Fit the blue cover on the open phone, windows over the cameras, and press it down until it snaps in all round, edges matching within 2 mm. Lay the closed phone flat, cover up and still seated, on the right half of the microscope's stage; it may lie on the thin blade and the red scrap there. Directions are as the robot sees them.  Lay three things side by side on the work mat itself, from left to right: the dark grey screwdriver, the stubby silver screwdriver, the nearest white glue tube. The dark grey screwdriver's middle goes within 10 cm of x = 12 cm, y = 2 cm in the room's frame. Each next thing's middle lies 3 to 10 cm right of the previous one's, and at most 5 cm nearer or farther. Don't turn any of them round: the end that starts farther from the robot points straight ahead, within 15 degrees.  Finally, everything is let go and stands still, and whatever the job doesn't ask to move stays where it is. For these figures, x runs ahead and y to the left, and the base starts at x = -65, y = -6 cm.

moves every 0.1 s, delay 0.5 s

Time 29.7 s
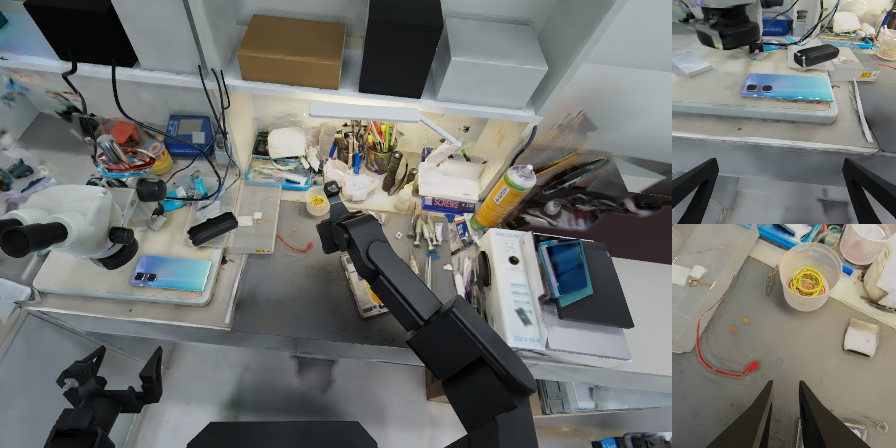C558 R511670350474582550592506538019e576634269 L419667283501537593600498500099e411656161

R542499511499513497500e505499496
R545498513499515497500e503499498
R537500511499514499500
R535500510498513499500
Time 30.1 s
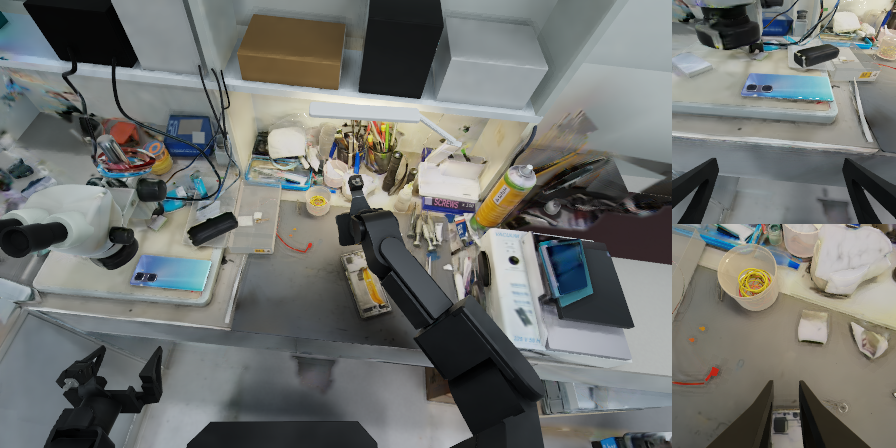C558 R525670355485584553598506520019e578633267 L419667283501537593600498500099e411656161

R538497512499514499500
R538495513500513498500
R538492515500513498500
R540492515500515498500
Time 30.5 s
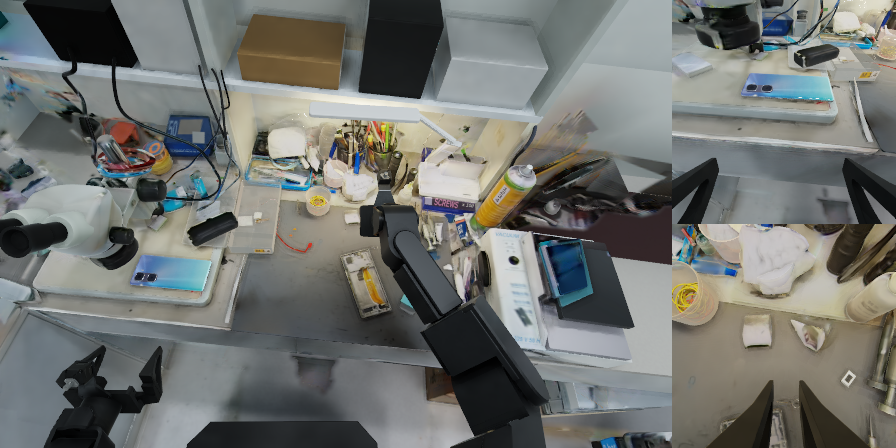C558 R538670358496585553600503504019e579633267 L419667283501537593600498500099e411656161

R537493514500514498500
R527499514500509499500
R521504514500506499500
R514505512500505500500
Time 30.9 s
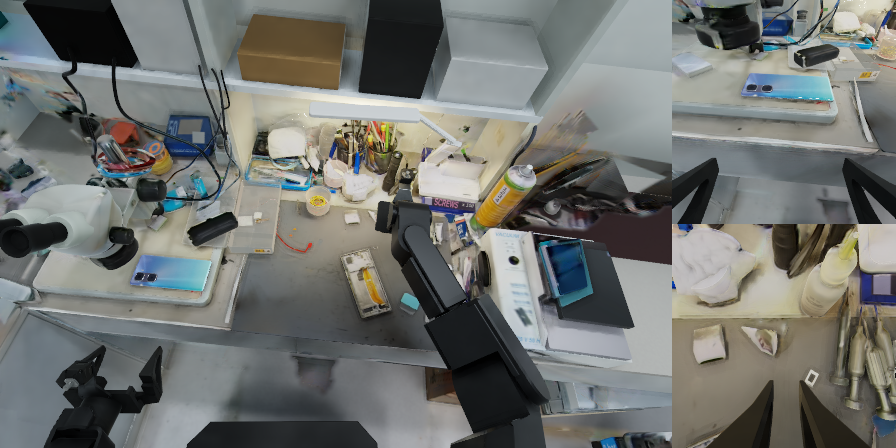C558 R552672361507586550599501484019e580632268 L419667283501537593600498500099e411656161

R505503510
R500502510
R500501510
R499500509
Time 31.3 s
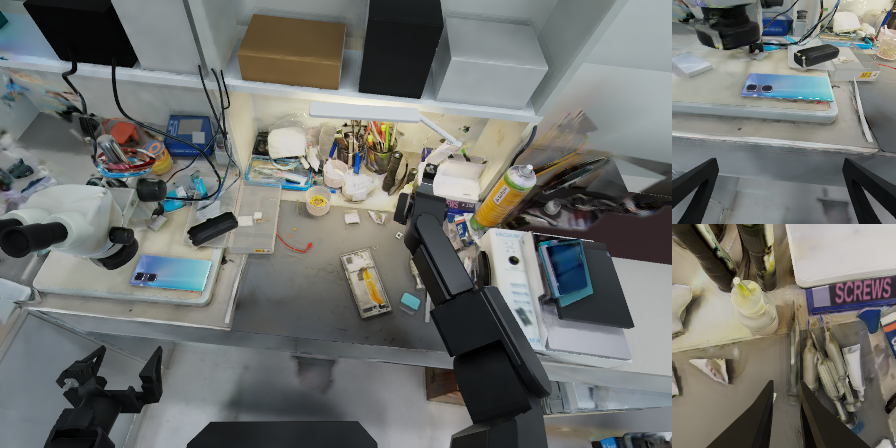C558 R563673365515587548596499472019e579630269 L419667283501537593600498500099e411656161

R498500508
R498500509
R497500509
R497499508
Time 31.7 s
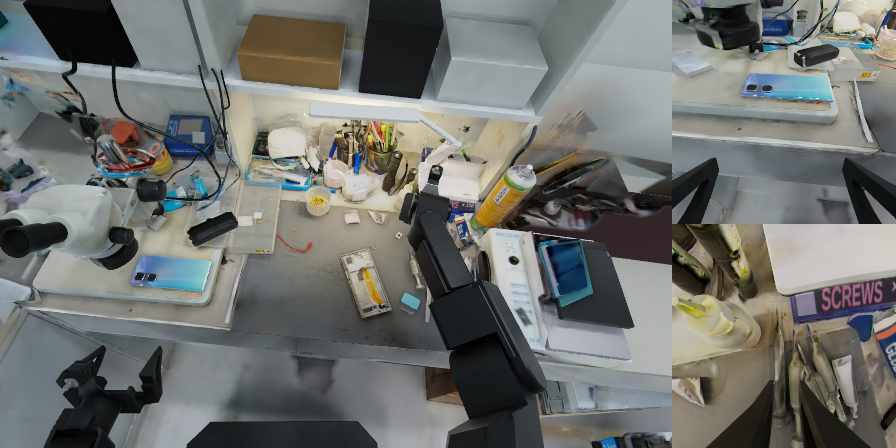C558 R566677367516587547595498470019e578630271 L419667283501537593600498500099e411656161

R497496507
R497494506
R496493506
R496493506
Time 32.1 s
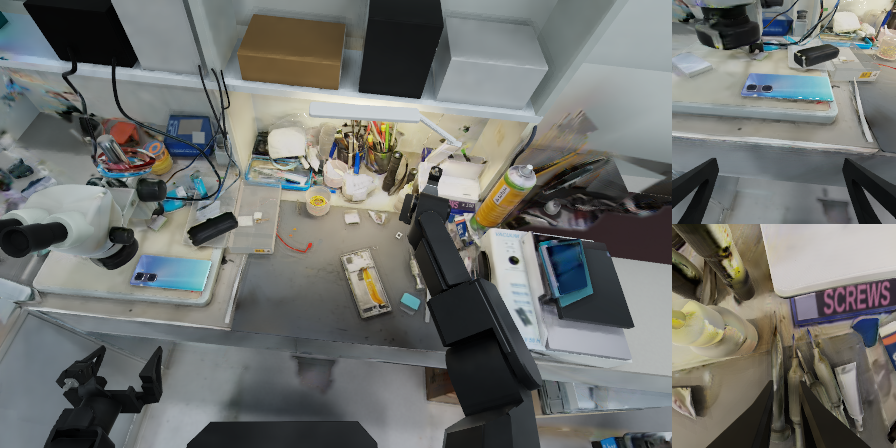C558 R566679368517587547595498470019e577630272 L419667283501537593600498500099e411656161

R496493506
R497494505
R498497502
hold
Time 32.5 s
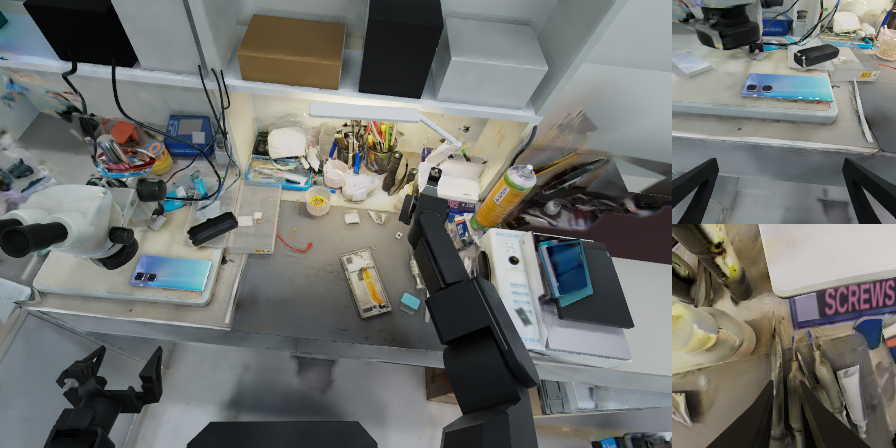C558 R567680368517587547595498470019e576630272 L419667283501537593600498500099e411656161

hold
hold
R499503502500499500500
R498507503500497500500
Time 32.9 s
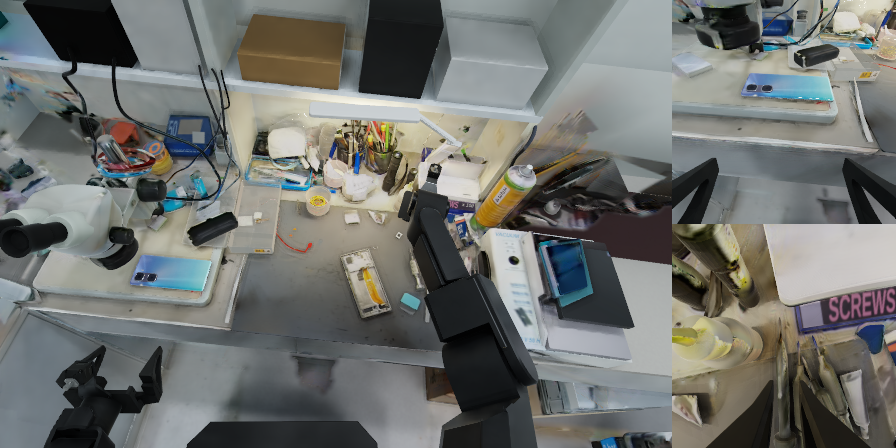C558 R566678370516586548595499470019e576629273 L419667283501537593600498500099e411656161

R499509504499497500500
R501508504499497500500
R501504503
R502504502
R501505503
R500505503
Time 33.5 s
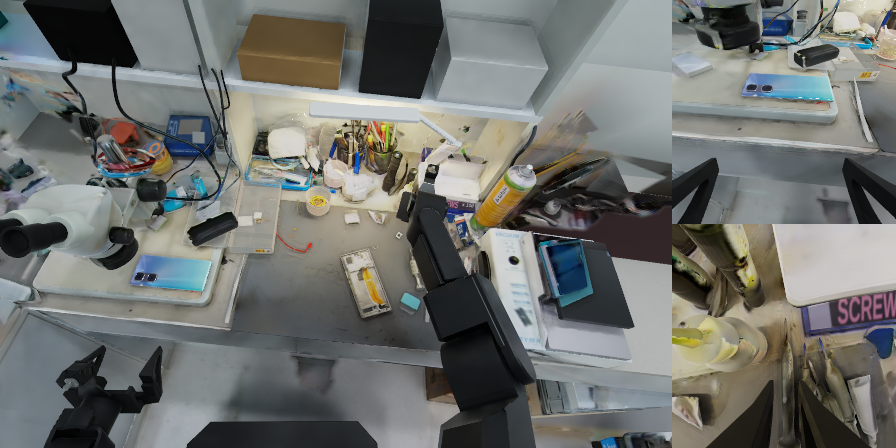C558 R564681371513586548596500474019e575629273 L419667283501537593600498500099e411656161

R501505503
R502505504
R502504503
R502502501
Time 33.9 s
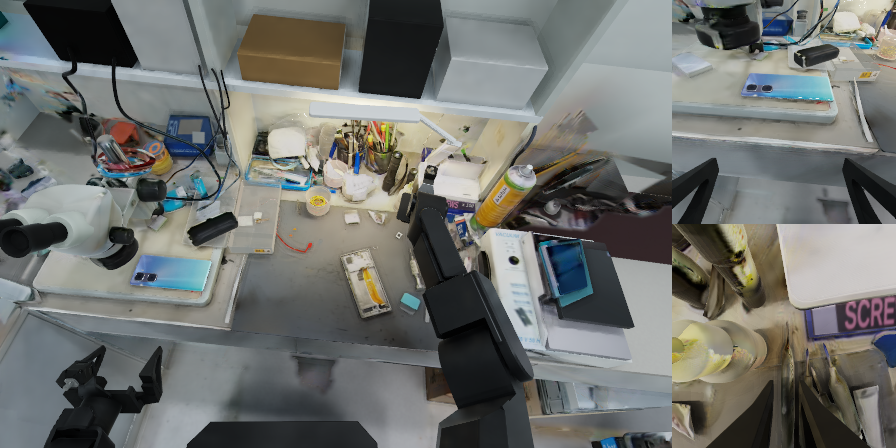C558 R565683372513587548597500475019e574629274 L419667283501537593600498500099e411656161

hold
R501500501500500499495
R501500500500500499495
R500499500500500500491
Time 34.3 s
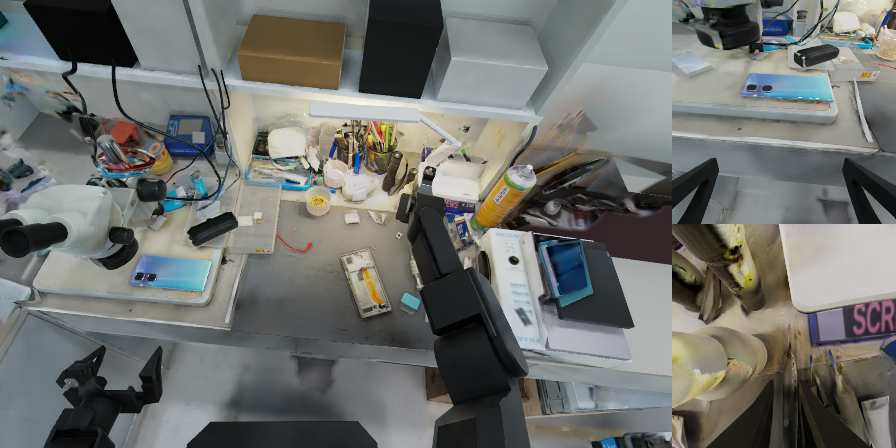C558 R565685373513587548597500475019e572629276 L419667283501537593600498500099e411656161

R499499501500500500493
R500499501500500500494
R499499501500500500495
R499499500500500500495
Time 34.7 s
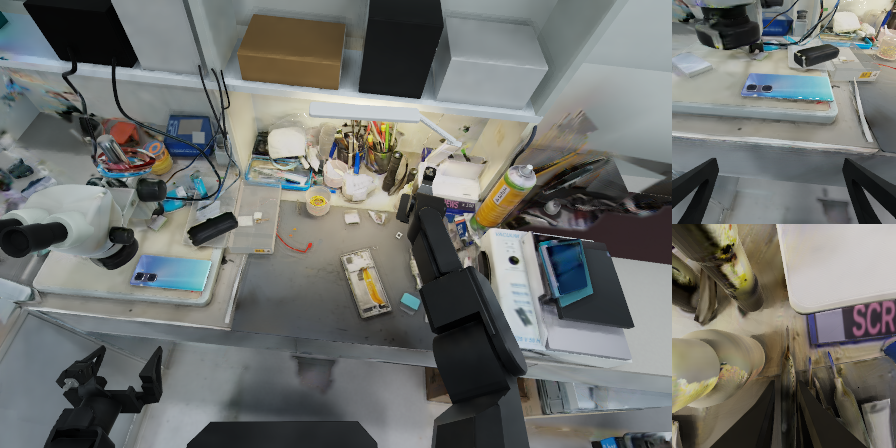C558 R565685373513587548597500474014e572628276 L419667283501537593600498500099e411656161

R499500499500500500505
hold
hold
hold
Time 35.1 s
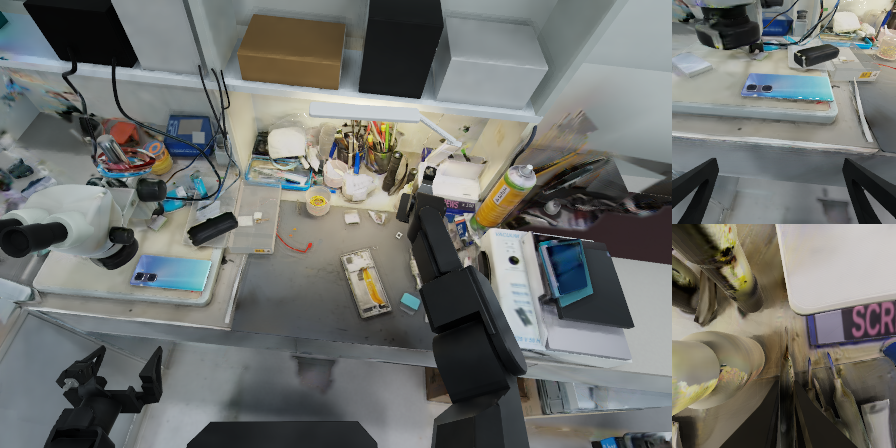C558 R565685374513587548597500474010e572628276 L419667283501537593600498500099e411656161

R500490497
R499479494
R498468493
R505466489
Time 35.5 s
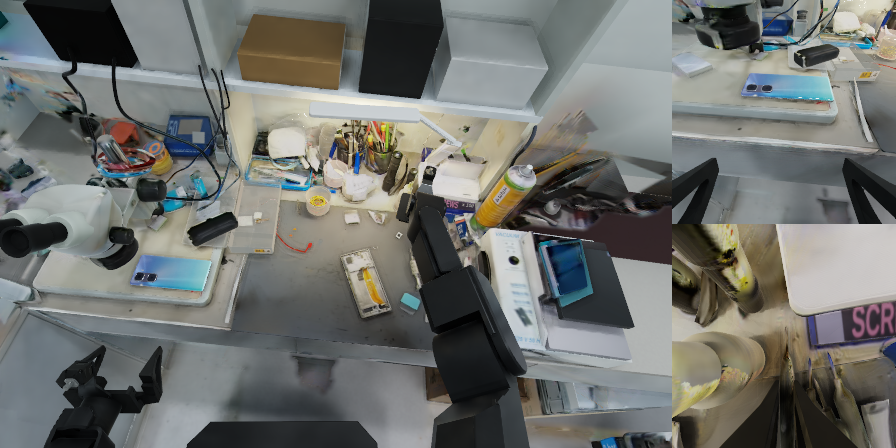C558 R565685374513587548597500474010e572628276 L419667283501537593600498500099e411656161

R497478483501498498500
R483488480502496498500
R480496481501496498500
R480500481500496499500
R480499482501496499500
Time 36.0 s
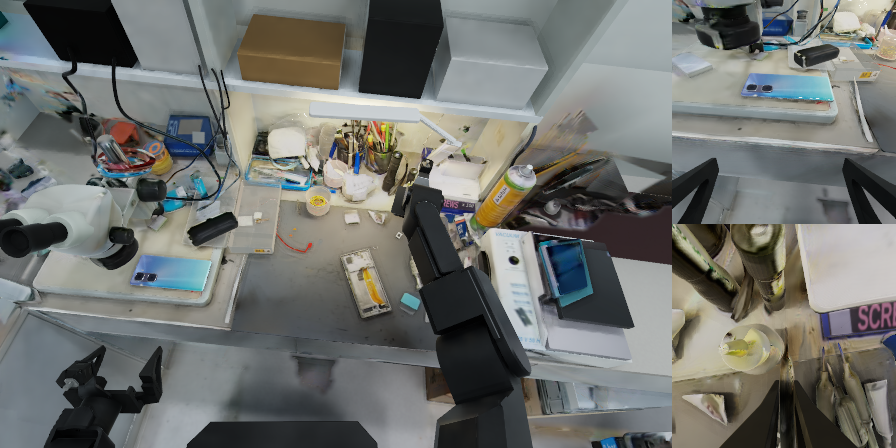C558 R561675371511587547597502474010e574628275 L419667283501537593600498500099e411656161

R475501480501495498500
R484503485500497499500
R482502486500497500500
R477502483500497499500
